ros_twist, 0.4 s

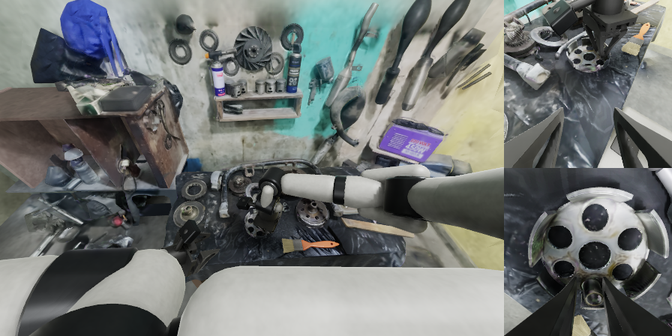R 393 13 15, 0 1 -100, 89 -45 0, 28. L 308 187 74, 51 -72 -47, -81 -58 0, 55. Base. Camera 64 63 634, 71 1 -70, 1 -100 0

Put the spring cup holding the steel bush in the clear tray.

right_twist: {linear: {x: 0.000, y: 0.000, z: 0.000}, angular: {x: 0.00, y: 0.00, z: 0.00}}
right_gripper: {position: 0.017}
left_twist: {linear: {x: 0.000, y: 0.000, z: 0.000}, angular: {x: 0.00, y: 0.00, z: 0.00}}
left_gripper: {position: 0.055}
cmd_vel: {linear: {x: 0.000, y: 0.000}, angular: {z: 0.000}}
